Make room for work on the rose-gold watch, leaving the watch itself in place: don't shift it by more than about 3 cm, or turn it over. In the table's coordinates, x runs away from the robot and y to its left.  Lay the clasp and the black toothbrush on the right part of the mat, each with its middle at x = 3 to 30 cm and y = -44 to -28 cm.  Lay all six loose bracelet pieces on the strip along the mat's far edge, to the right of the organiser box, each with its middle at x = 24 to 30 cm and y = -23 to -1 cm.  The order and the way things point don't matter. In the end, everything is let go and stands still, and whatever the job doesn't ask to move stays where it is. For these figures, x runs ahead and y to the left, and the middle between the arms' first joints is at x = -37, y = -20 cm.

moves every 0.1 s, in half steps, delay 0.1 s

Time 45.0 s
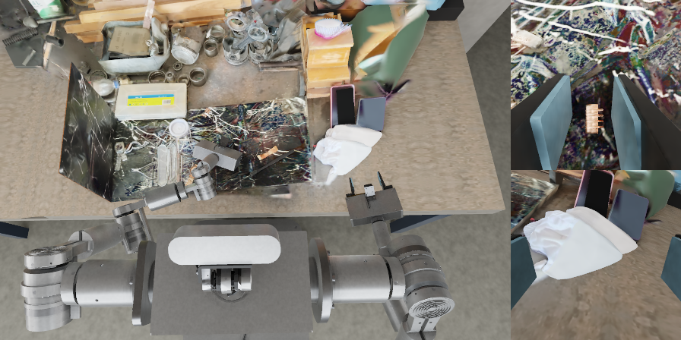C571 R596770334498537593595471513082e606746204 L480800376522577560593501464026e410751300

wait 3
L498502501
L498504501
L497504499e516516473
L497504499e522520465
L501508496
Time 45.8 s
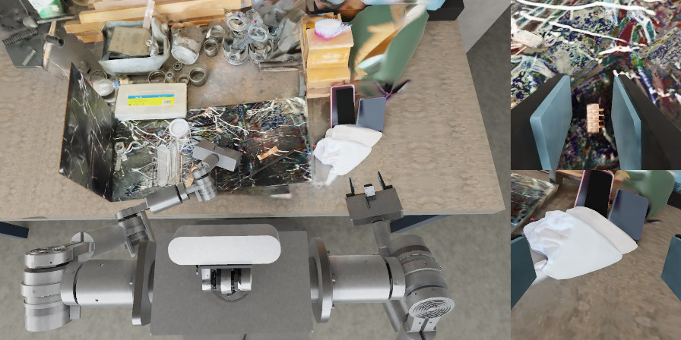C571 R596770334498537593595471513082e606746204 L480800376522576561594501465025e411753298

L499506498
hold
L500502500e516508480
L500504500e518510477
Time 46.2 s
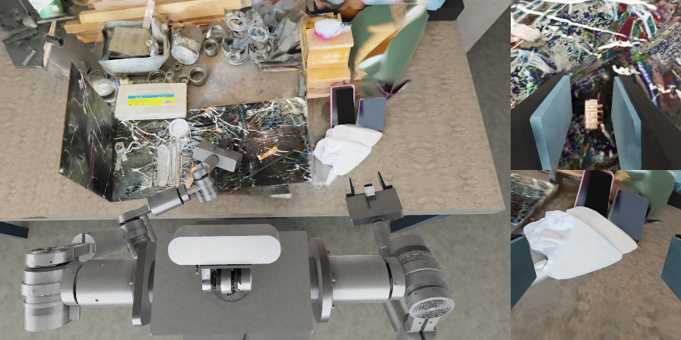C571 R596770334498537593595471513082e606746204 L480801376522576561594501465025e413754295

L501506497
hold
L500502500
L500504500
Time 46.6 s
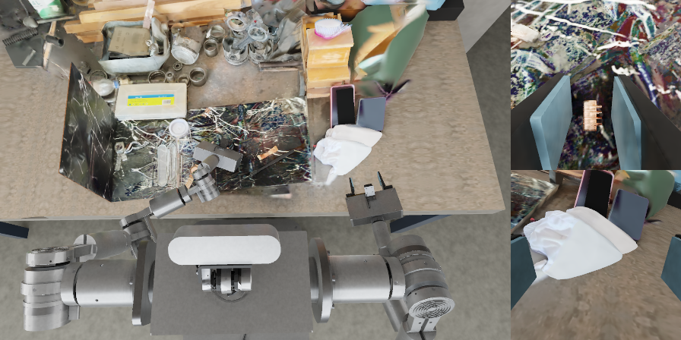C571 R596770334498537593595471513082e606746204 L480801376522576561594501465025e414755293

L498504501
hold
L500500500
hold
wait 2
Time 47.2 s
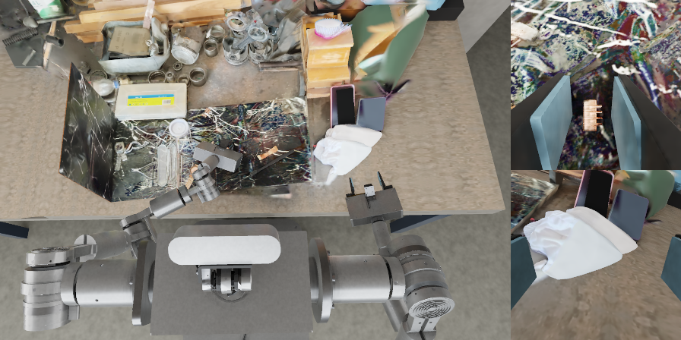C571 R596770334498537593595471513082e606746204 L480801376522576561594501465025e415755293

L500502500500500500481
L500502500500500500481
L500502500500500500494
hold
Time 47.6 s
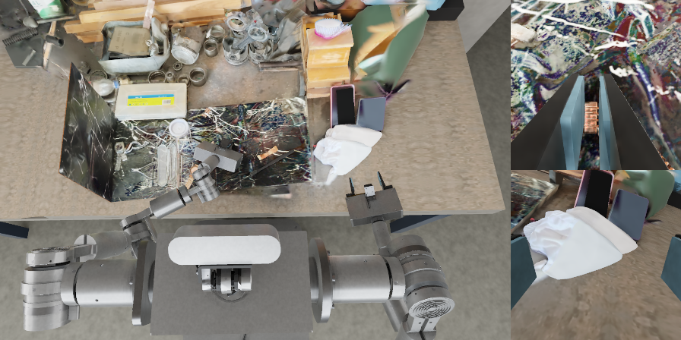C571 R596770334498537593595471513082e606746204 L481801376523576561594500465009e415755293

L500486500
L500472500500504500500
L491448524500508500500
L481430551500510500500
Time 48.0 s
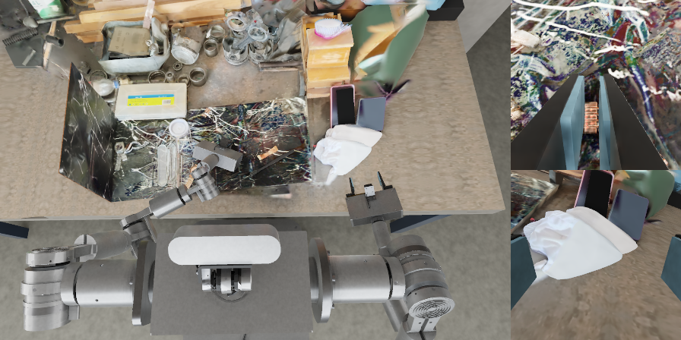C571 R596770334498537593595471513082e606746204 L480798376524577560593500463009e414754295

L473426572502510499500
L469432578502510499500
L480460549
L496488514
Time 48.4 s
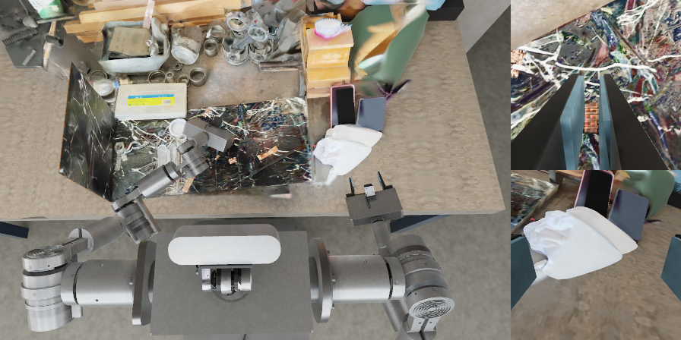C571 R596770334498537593595471513082e606746204 L475784389528576558590501456009e410747305

hold
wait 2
L501506504e499498503
L503518516500504500500e499492509
L503532528499508503500e497482518
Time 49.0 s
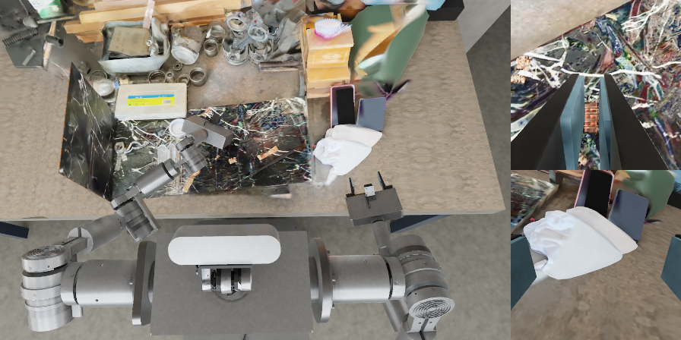C571 R596770334498537593595471513082e606746204 L475784391529576558589501455009e410745307

L499542540499508503500e496474527
L489546550498506501500e496470531
L477544556500504500500e496466531
L466536558e495466529
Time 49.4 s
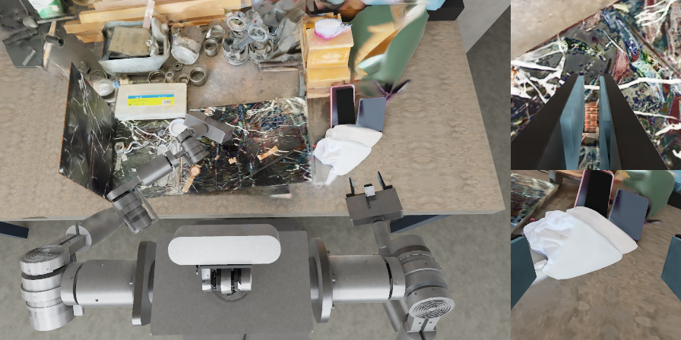C571 R596770334498537593595471513082e606746204 L474794400532577555587500450009e409740313

L459530554e496468527
L464518544502498499500e496474520
L477508527e497486511
L489502512e499494504
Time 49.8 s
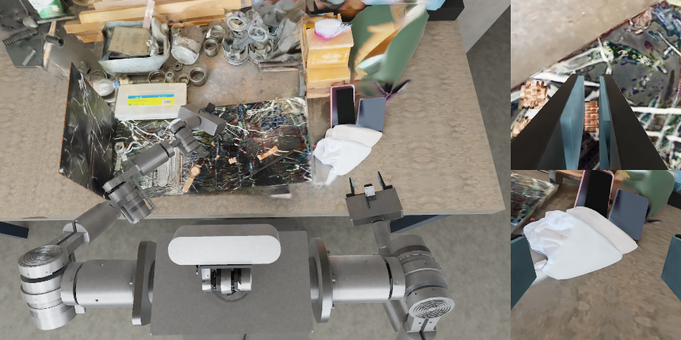C571 R596770334498537593595471513082e606746204 L467799410532576556587500450009e408734317

hold
hold
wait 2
L500502500
L500504500
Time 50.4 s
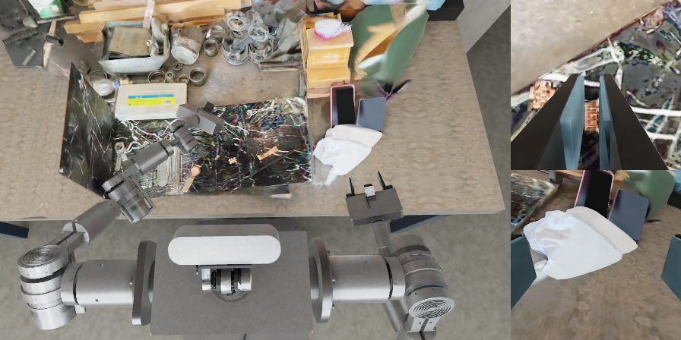C571 R596770334498537593595471513082e606746204 L466800411531576556587501451009e408734318

hold
L500504500
L500504500
hold
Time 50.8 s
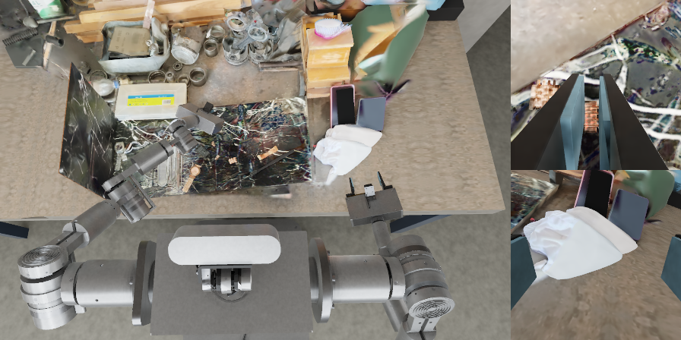C571 R596770334498537593595471513082e606746204 L466801411531577556587501451009e408734318

L500504500
L502506499
hold
L500502500
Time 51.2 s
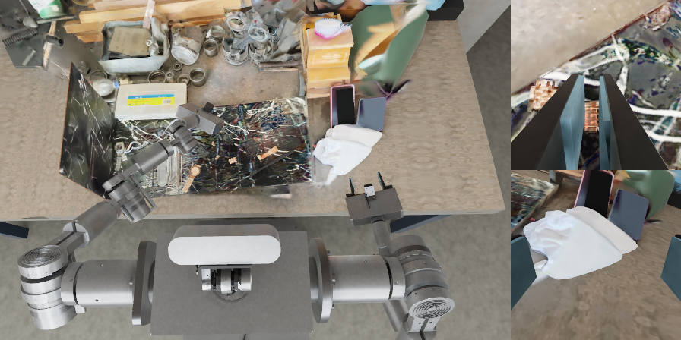C571 R596770334498537593595471513082e606746204 L466801411531576557587501451009e408733318

L500504500
L500506500
L500500500
L500500500
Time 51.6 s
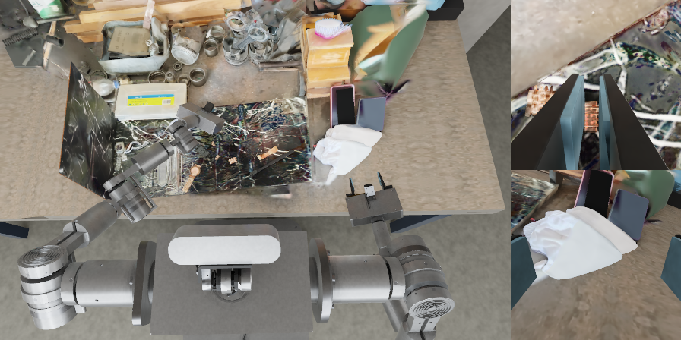C571 R596770334498537593595471513082e606746204 L466801412532576557587501450009e409733318

hold
hold
L500500500500500500510
L500498500500500500510
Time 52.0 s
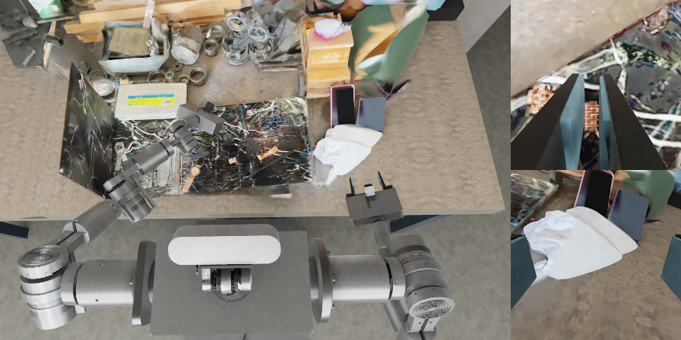C571 R596770334498537593595471513082e606746204 L466801412532576557587501450011e408733318

L500484500500506500505
L502472499500514500500
L510448478500526500514
L520430453500534500514
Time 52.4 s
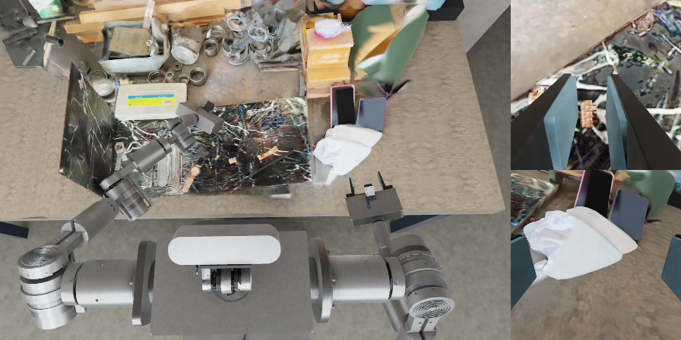C571 R596770334498537593595471513082e606746204 L468797410536576553583500444022e405733319

L525430437502536499505e453514490
L529434427502538499500e465516489
L518466458499520498500
L503492495
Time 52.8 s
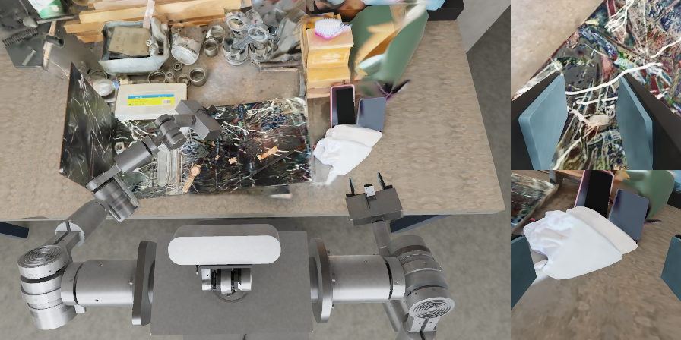C571 R596770334498537593595471513082e606746204 L473783397549576543565501424032e396734318

hold
hold
hold
L519522462501514502500e496514489
L560570375501544502500e488544464
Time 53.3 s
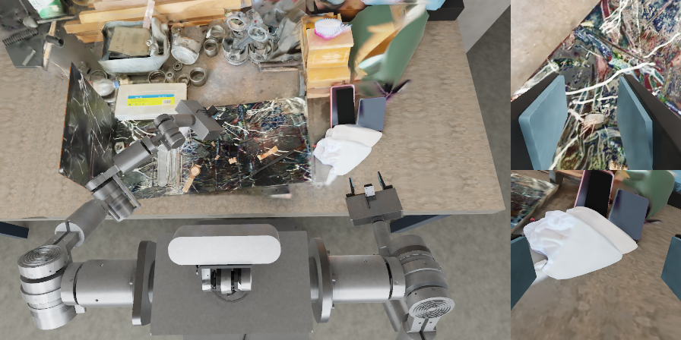C571 R596770334498537593595471513082e606746204 L474784395550576541563501423032e396735317

L586600303500564500500e485564444
L565576333497550499500e489550453
L524530427497522499500e496520480
L504504486
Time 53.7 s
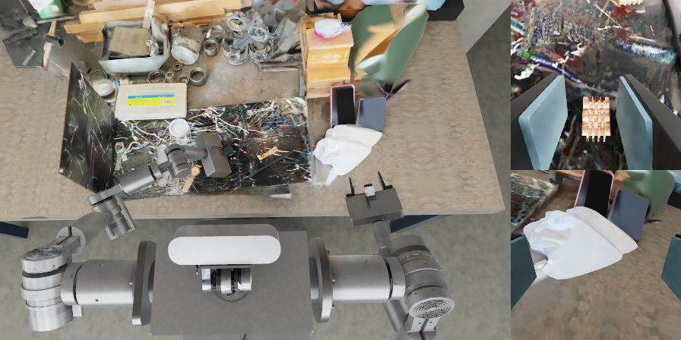C571 R596770334498537593595471513082e606746204 L487800363561577521532500405032e394744309

L500500500
hold
hold
L499500503
L497502503
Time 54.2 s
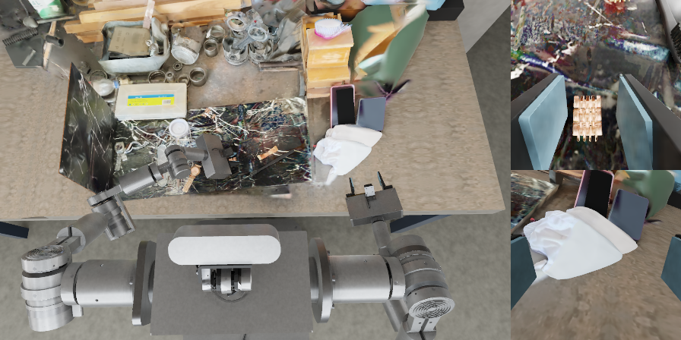C571 R596770334498537593595471513082e606746204 L488800363561577520531500405032e394745308

L499504503e516520480
L497504503e523524473
L500502500
L500504500
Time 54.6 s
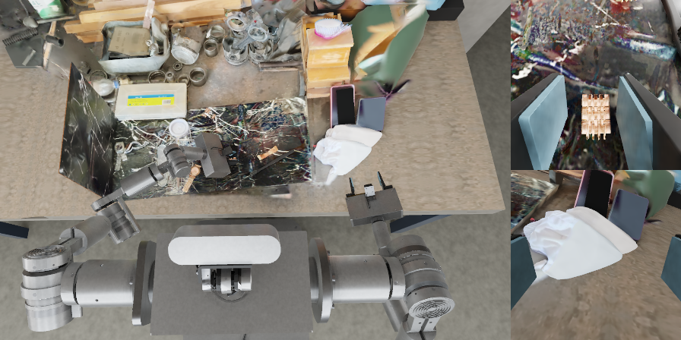C571 R596770334498537593595471513082e606746204 L487800364561576521531501405032e396747306

hold
L500502500e519514481
L500504500e520518479
hold
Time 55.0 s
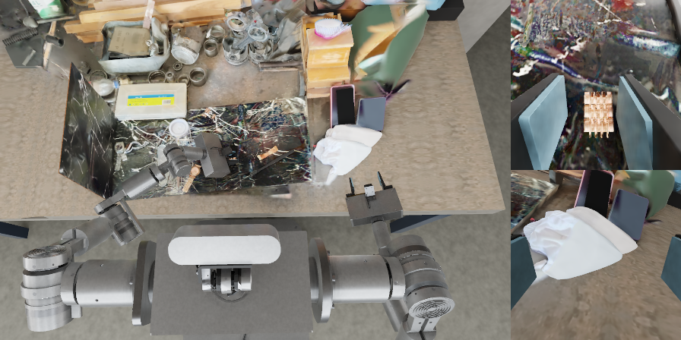C571 R596770334498537593595471513082e606746204 L486801364561577521531501405032e397749304

L498504501
L498504501
L498504501
L498504501
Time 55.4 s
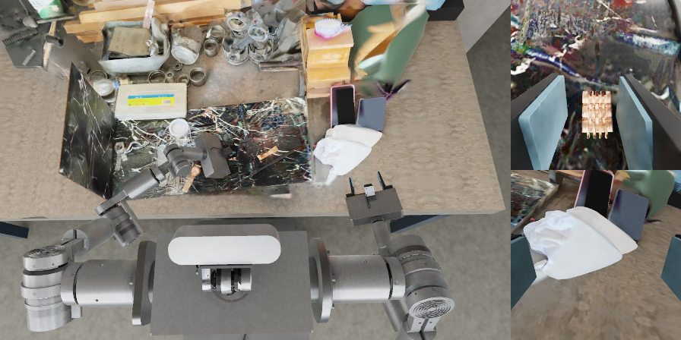C571 R596770334498537593595471513082e606746204 L486801364561577521531501405032e398749303

L499504498e513510487
L499504498e515510487
L499506498
L498506501
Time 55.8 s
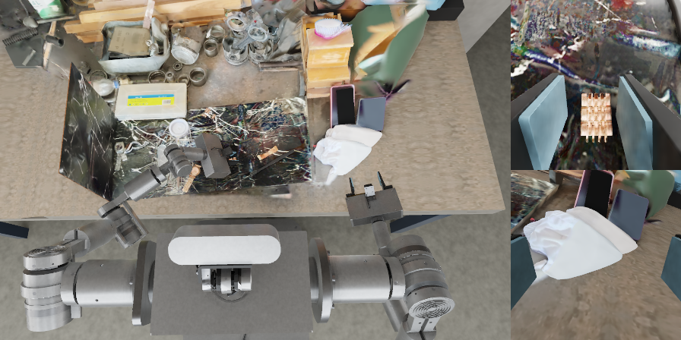C571 R596770334498537593595471513082e606746204 L487801364562576521532500405032e399750302

L500500500
hold
hold
hold
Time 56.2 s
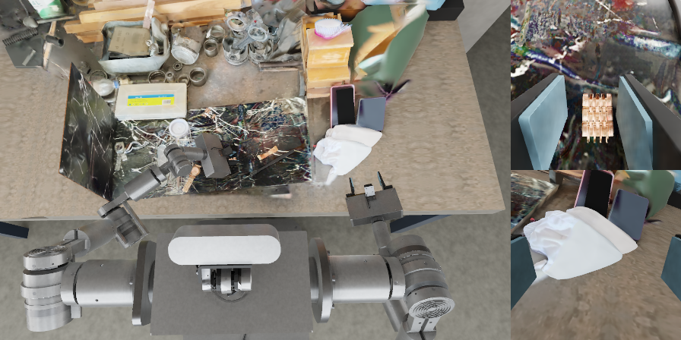C571 R596770334498537593595471513082e606746204 L487801364562576521532501405032e399750302

L498504501500500500479
L500504500500500500479
L500502500500500500490
L500502500500500500494
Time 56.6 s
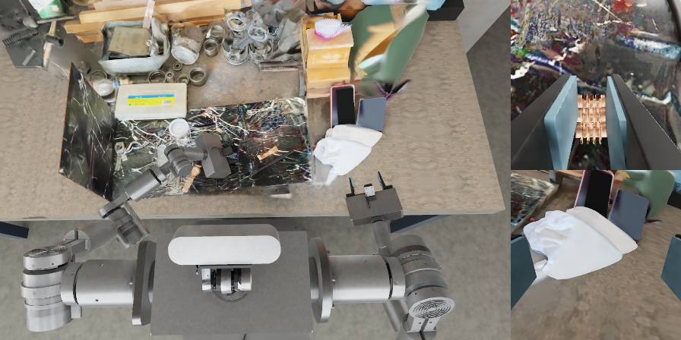C571 R596770334498537593595471513082e606746204 L487801364562576521532501405017e400750302

L498488501500494500494
L500474500500486500494
L496450527499474498504
L490432552499466498500
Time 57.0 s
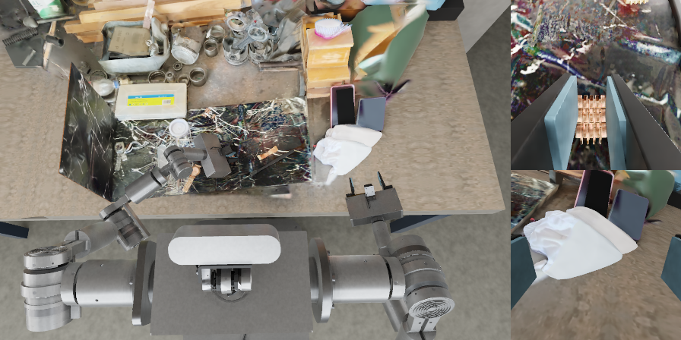C571 R596770334498537593595471513082e606746204 L486798365559577525539500408017e401751301

L488428571502464499500
L487434580502462499500
L495460548502478499500e509478527
L501490510e492488515
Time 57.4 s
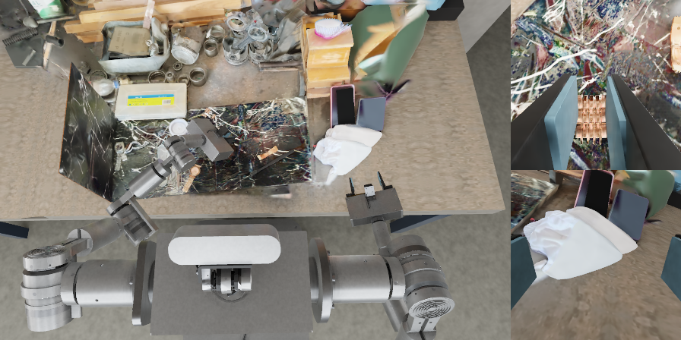C571 R596770334498537593595471513082e606746204 L484784379551576541561501421017e406748304

hold
hold
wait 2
L500502506e501496504
L501510521497494499500e507492508
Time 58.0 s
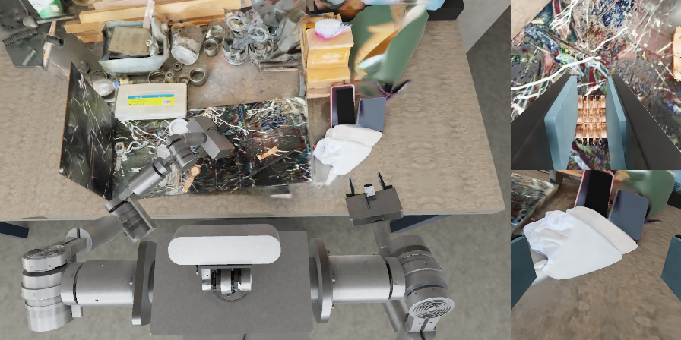C571 R596770334498537593595471513082e606746204 L484783380551576541562501422017e406747306

L501520540498486501500e514484516
L499526553498482501500e520478521
L496530565498480501500e525472523
L494532570500476500500e528468527
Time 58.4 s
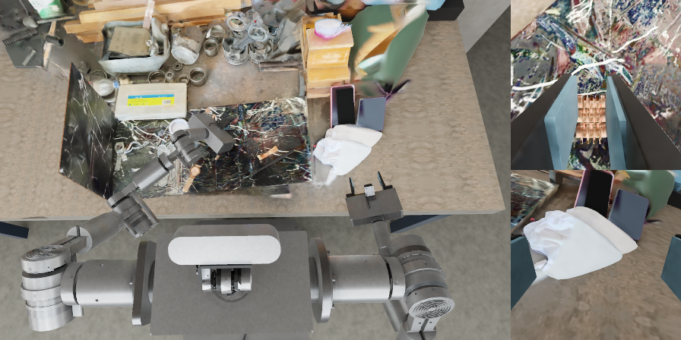C571 R596770334498537593595471513082e606746204 L483789389546577545570500429017e409743309

L489532567500476500500e528466527
L483530563501478502500e530464526
L479526558501480502500e529464524
L478524547501484502500e526466521
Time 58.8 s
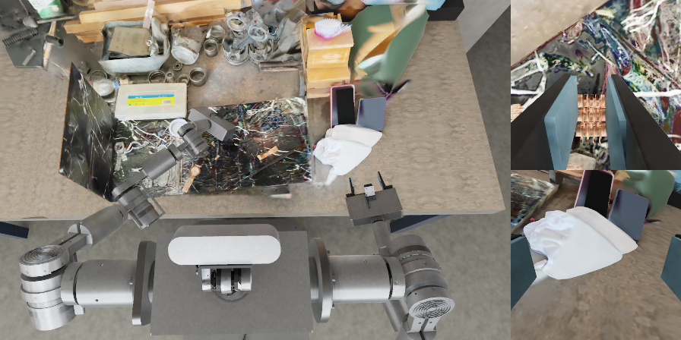C571 R596770334498537593595471513082e606746204 L479796403537577552582500443017e414736314

L481516538500486500500e520470516
L484512527500490500500e515478512
L490506514e508488506
L496502506e503496501
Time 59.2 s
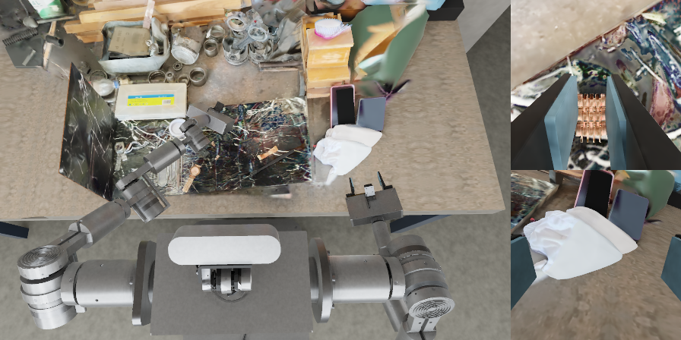C571 R596770334498537593595471513082e606746204 L476799411532577556587500450017e418731318

hold
hold
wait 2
L502502499
L500504500
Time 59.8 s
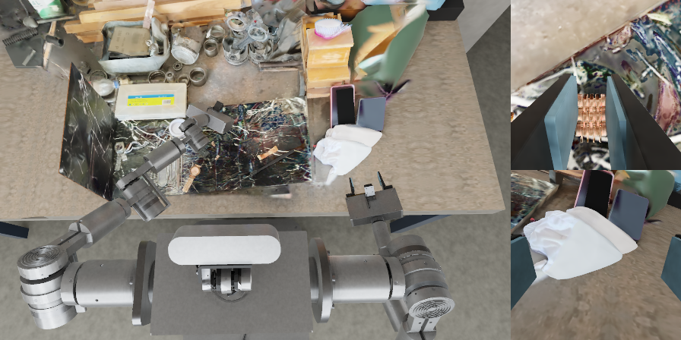C571 R596770334498537593595471513082e606746204 L475800411532577556587500450017e419730318

L500502500
L500502500
L500504500
hold
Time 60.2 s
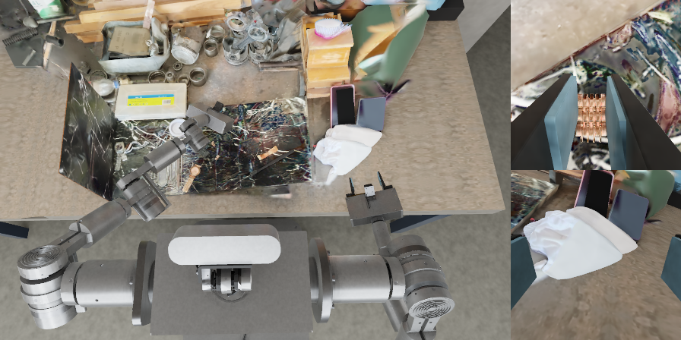C571 R596770334498537593595471513082e606746204 L475800411532577556587500450017e419730318

L500504500
L500504500e494494506
L500500500
L500500500
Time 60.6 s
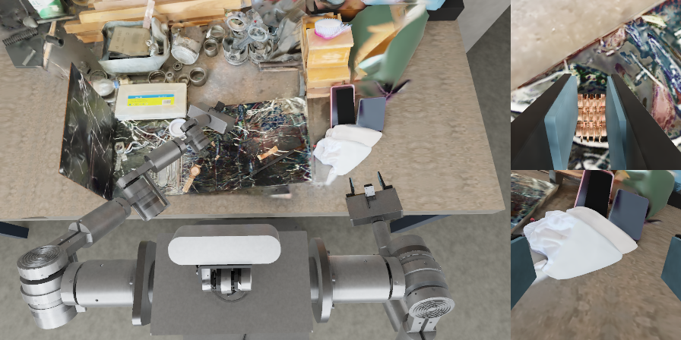C571 R596770334498537593595471513082e606746204 L477800411533576556586500450017e419729319

hold
hold
L500500500499500498514
L500498500499500498508
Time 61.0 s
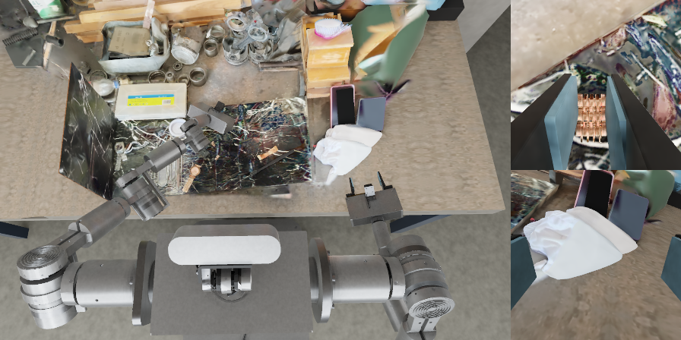C571 R596770334498537593595471513082e606746204 L477800411533576556586500450021e419729319

L500484500498502501500
L500472500499506503500
L498448475497512503500
L493432448495516504500
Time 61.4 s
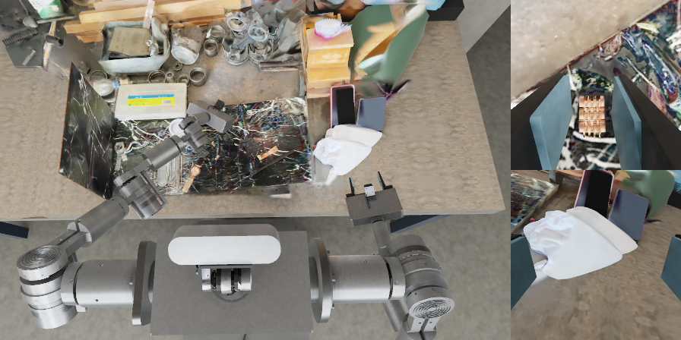C571 R596770334498537593595471513082e606746204 L476795410533577554585500447026e416729319

L494430432495516504500
L491440423495516504500
L495466453496510501500
L499492492
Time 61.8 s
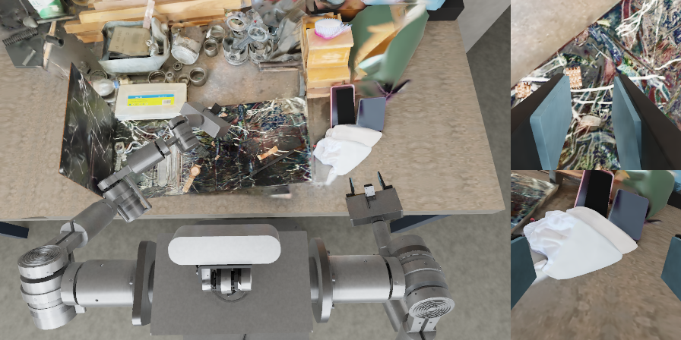C571 R596770334498537593595471513082e606746204 L475782397536580547579501438026e405734318

hold
hold
hold
L497512484500502500500e491512492
L494538449499506503500e477536474
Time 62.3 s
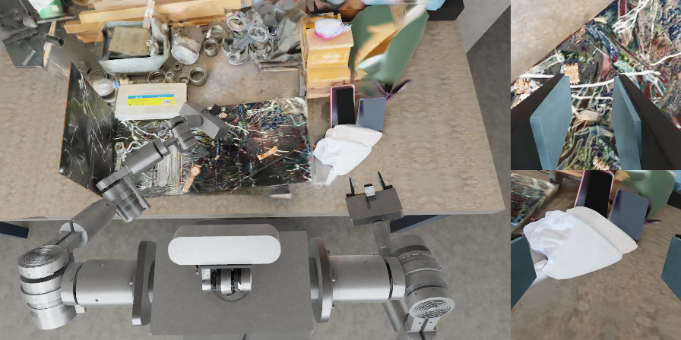C571 R596770334498537593595471513082e606746204 L475782395537581546578500438026e403735317

L489564409497512505500e465558453
L489574384495514504500e456566439
L493562384494512502500e461556439
L496538419496508501500e473536458
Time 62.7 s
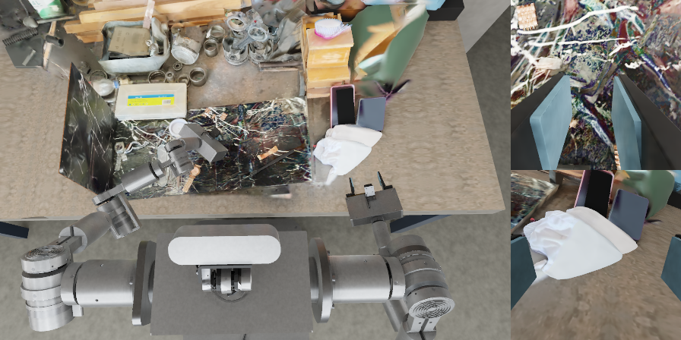C571 R596770334498537593595471513082e606746204 L473794376538583541573501431026e396745309

L497518465e490514482
L500504494
hold
hold
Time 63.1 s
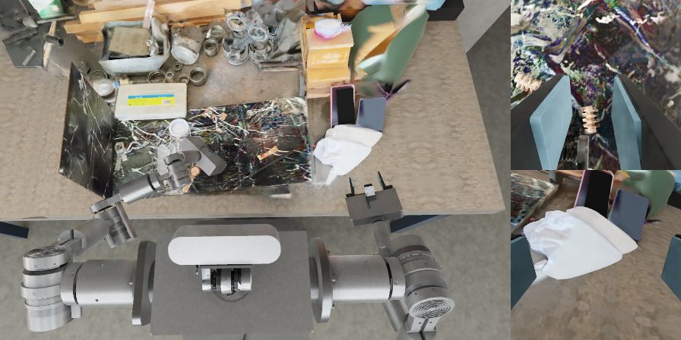C571 R596770334498537593595471513082e606746204 L473798368539584539571500429026e394749303

hold
L499502498
L497504499
L498504501e520518477
L498504501e528524470
L499506498
L501506497
L500504500
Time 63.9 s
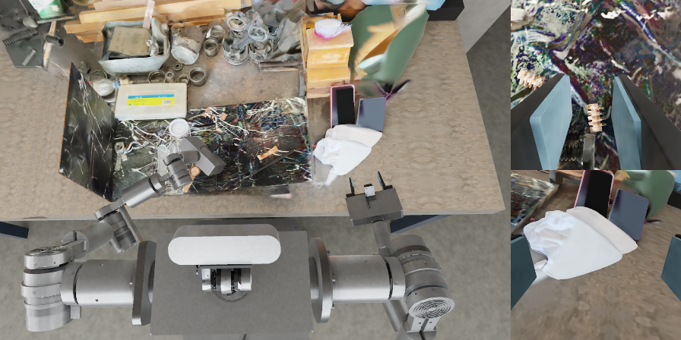C571 R596770334498537593595471513082e606746204 L472799368538584539571501430026e397752300

L497504499e520514479
L497506499e523516475
L503506497
L502504499
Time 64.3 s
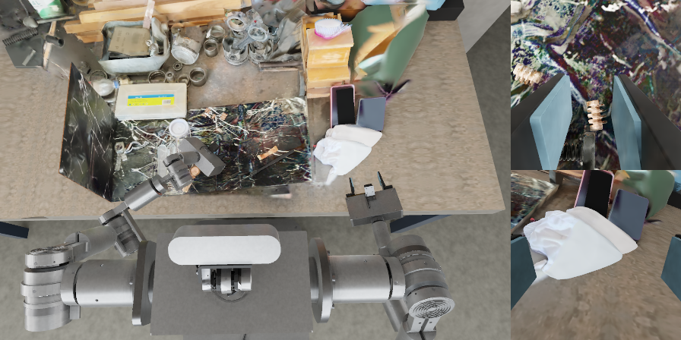C571 R596770334498537593595471513082e606746204 L471801368538584539571501430026e399754297

hold
L498504501
hold
L499502498e511506490
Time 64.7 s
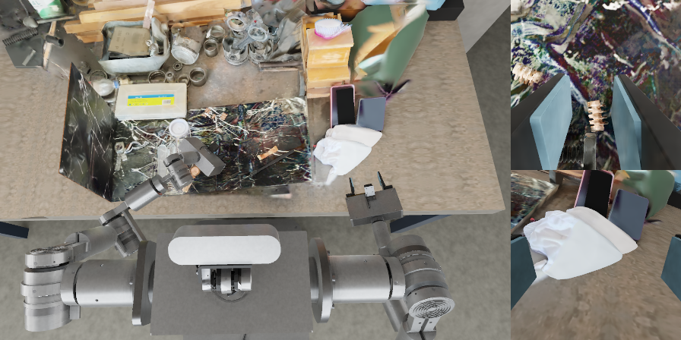C571 R596770334498537593595471513082e606746204 L471801368538584539571501430026e399754297

L499504498e511506488
L504504499
L500502500
L500502500
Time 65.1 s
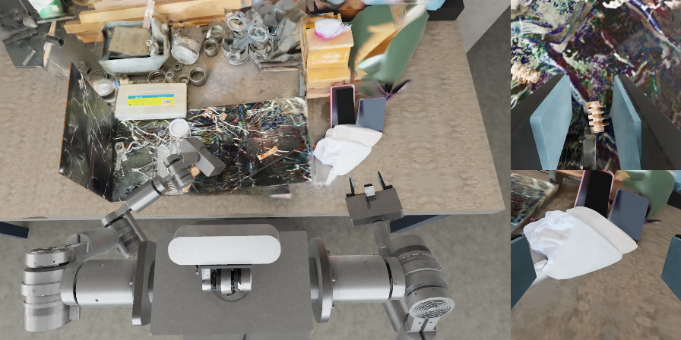C571 R596770334498537593595471513082e606746204 L471802368538584539571501430026e401755295

L500504500
hold
L500500500
hold
L499500498
L499498498
hold
L499500498500500500481
L499500498500500500481
L498502501500500500494
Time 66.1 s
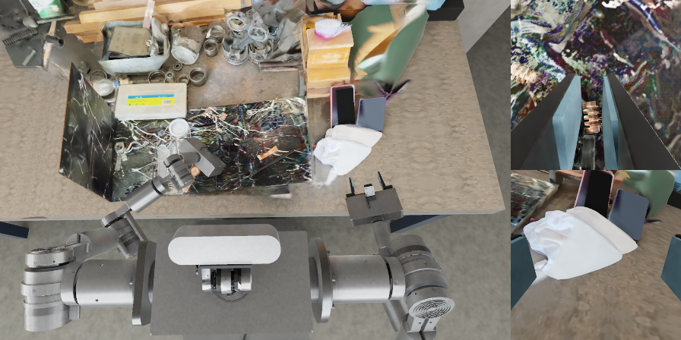C571 R596770334498537593595471513082e606746204 L471802368538583539571501430011e401755295

L500500500
L500478500502496499500
L500460500502494499500
L495430516503490497500
